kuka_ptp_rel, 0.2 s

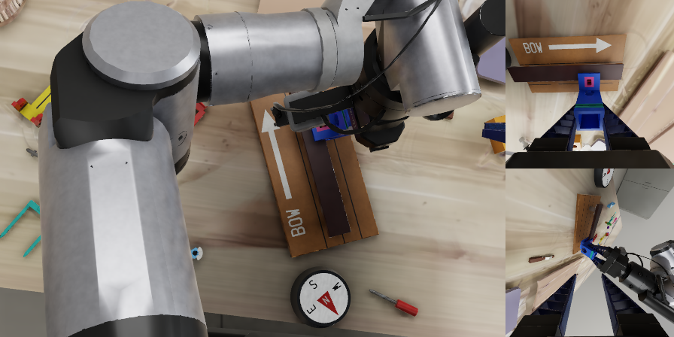R joints -10 -47 10 -91 -111 70 64, 327 -140 154, 9 88 -46, -40 45 80, 50. L joints -70 29 -70 -88 66 81 -94, 349 15 77, 0 0 -100, 94 34 0, 40. Camera 126 220 847, 17 -10 -98, 9 -99 12

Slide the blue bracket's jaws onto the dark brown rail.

R: GRIP(51.2)
L: PTP_REL {A1 0.41, A2 0.93, A3 -0.04, A4 -1.21, A5 -0.08, A6 -0.03, A7 -0.23}
L: GRIP(34.9)
